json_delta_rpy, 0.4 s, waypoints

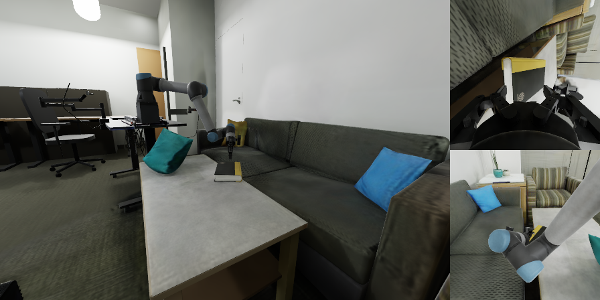R 641 368 96, 60 -52 -61, 47 -40 79, 85. Camera 1516 -378 422, -76 60 -24, 62 78 0

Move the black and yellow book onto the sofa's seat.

{"arm": {"position": {"x": 21.0, "y": -13.8, "z": -69.1}, "rotation": {"roll": 0.3, "pitch": 0.2, "yaw": -0.8}}}
